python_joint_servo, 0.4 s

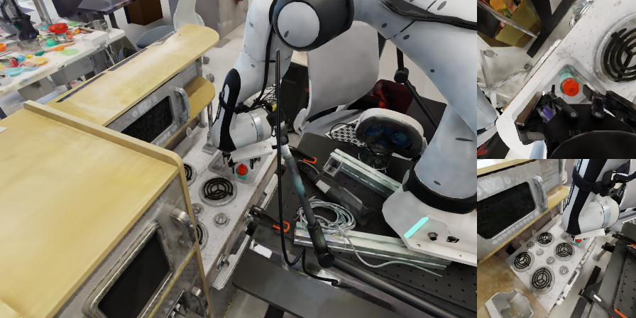R joints 3 59 -10 -112 35 169 7, 522 -120 7, -1 -1 -100, 71 71 -2, 70. Camera 186 539 769, 34 -64 -69, -88 -47 0
arm.servo_j([0.048, 1.038, -0.183, -1.954, 0.619, 2.944, 0.127])
arm.gripper.move(0.070)

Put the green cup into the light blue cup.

arm.servo_j([0.024, 1.070, -0.165, -1.915, 0.631, 2.949, 0.117])
